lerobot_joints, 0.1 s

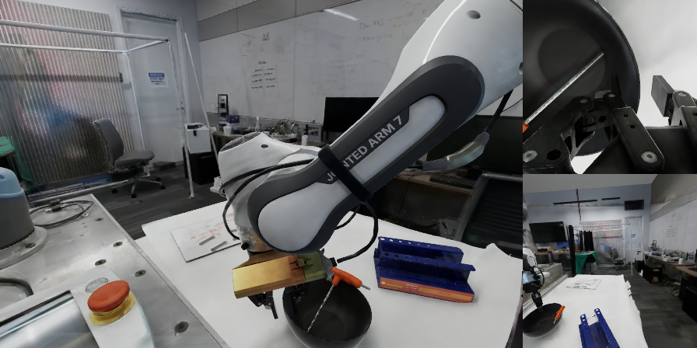R joints 24 40 -1 -94 -9 124 66, 591 239 59, -12 -17 -98, 57 79 -21, 36. Camera 319 519 472, 72 -61 -32, -65 -76 -2
{"j1.pos": 24.2, "j2.pos": 40.4, "j3.pos": -0.6, "j4.pos": -94.1, "j5.pos": -8.6, "j6.pos": 124.0, "j7.pos": 65.7, "grip.pos": 41}

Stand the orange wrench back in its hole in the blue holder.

{"j1.pos": 23.3, "j2.pos": 34.4, "j3.pos": 0.0, "j4.pos": -97.6, "j5.pos": -9.0, "j6.pos": 123.0, "j7.pos": 62.0, "grip.pos": 52}
